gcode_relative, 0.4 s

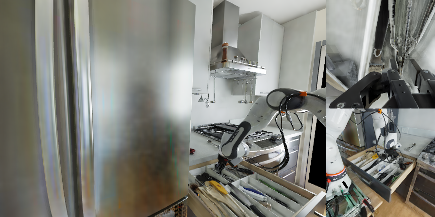R 620 -4 -127, 19 5 -98, -25 97 0, 23. Camera -52 720 450, 93 -35 -9, -35 -94 2

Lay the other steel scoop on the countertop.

G91 G1 X0.5 Y0.5 Z0.3 A-0.2 B0.0 C0.0 S0.0
